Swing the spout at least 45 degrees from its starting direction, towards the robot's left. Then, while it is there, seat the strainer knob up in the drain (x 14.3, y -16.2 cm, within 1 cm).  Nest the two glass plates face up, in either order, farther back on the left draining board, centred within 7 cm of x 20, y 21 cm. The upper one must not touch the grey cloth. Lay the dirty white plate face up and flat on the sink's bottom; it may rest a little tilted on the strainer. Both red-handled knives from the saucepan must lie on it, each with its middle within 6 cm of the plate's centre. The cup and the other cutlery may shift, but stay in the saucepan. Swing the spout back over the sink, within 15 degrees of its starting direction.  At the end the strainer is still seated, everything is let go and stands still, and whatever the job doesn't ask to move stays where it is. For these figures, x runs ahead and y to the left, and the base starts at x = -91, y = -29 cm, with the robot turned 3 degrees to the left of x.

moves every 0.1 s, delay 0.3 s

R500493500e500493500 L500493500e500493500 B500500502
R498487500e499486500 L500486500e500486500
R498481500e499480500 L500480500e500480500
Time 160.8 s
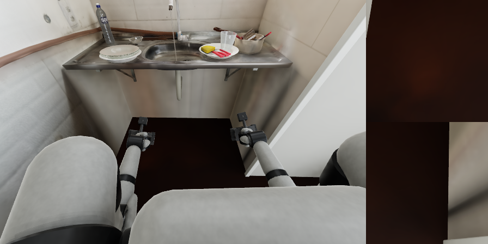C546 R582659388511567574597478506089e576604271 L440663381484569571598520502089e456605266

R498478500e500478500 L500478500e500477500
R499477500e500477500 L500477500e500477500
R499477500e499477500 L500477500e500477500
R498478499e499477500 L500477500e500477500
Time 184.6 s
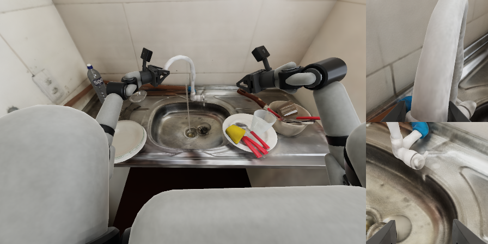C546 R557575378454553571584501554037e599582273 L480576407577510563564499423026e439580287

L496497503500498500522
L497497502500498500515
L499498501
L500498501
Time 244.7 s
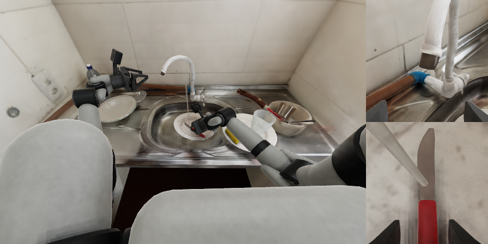C546 R512641376457578546581512557032e575589285 L457572392577510563563499423050e444592278

R507444511512485500500
R514449506509487499500
R523454503507490499500
R529465498504495499500
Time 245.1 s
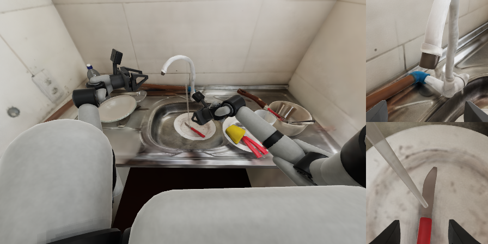C546 R512623379448571547572507569032e583583286 L457572392577510563563499423050e444592278

R533473495
R530479492
R531481491
R531483490
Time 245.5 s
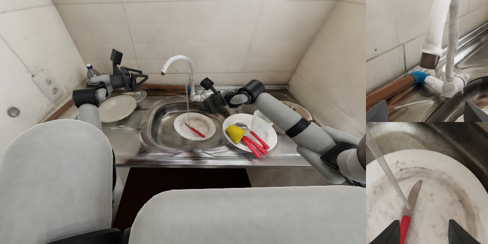C546 R521607380443568547564500577032e594573286 L457572392577510563563499423050e444592278

R532485489499500499500e519489485
R532484489499501498500e518488485
R530484489
R530484488
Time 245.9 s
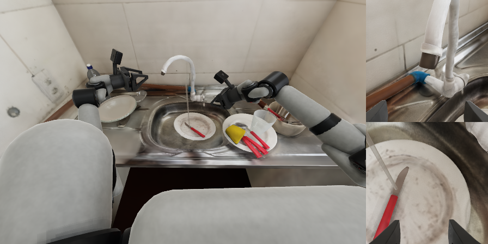C546 R534599378443567547564499577032e603567281 L457572392577510563563499423050e444592278

R532484489
R530484489499500499500
R529484489
R530484489498500499500
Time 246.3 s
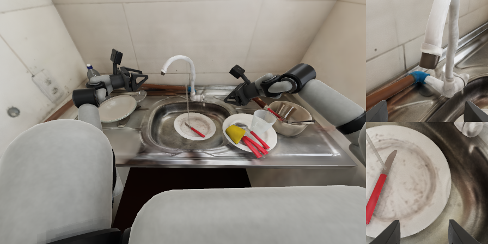C546 R547592374445568548565499576032e610562275 L457572392577510563563499423050e444592278

R530484489
R529485489
R530489489499498498500
R532494489499497497500
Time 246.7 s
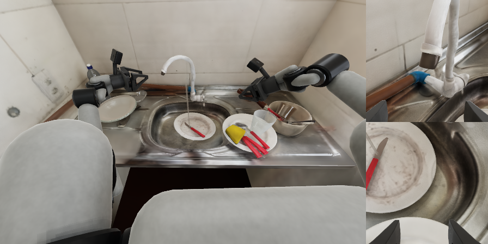C546 R561585371446569548566499575032e616554269 L457572392577510563563499423050e444592278

R529497490498498498500
R530507493498495497500
R532515494499491495500
R531517495499492494500
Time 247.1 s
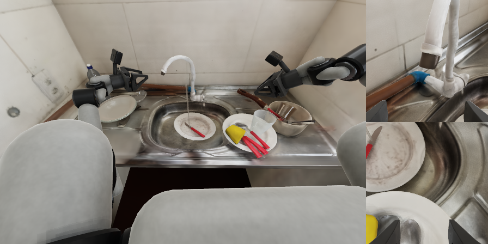C546 R573579368446570547563497577032e620547262 L457572392577510563563499423050e444592278

R528518495500491494500
R529518496500489494500
R531518497500490494500
R530517497500490494500
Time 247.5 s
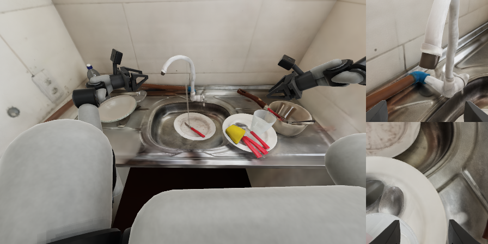C546 R586583367446574540552492585032e622544258 L457572392577510563563499423050e444592278

R529517498501489494500
R528514499501490494500
R516498503503494497500
R511493505504495498500
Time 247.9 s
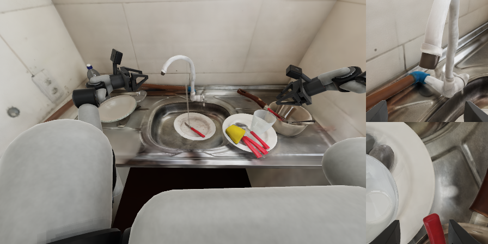C546 R597592366446578533540489591032e622544258 L457572392577510563563499423050e444592278

R512501502502494498500
R514505501501495497500
R508503501501496499500
R506499502501496499500
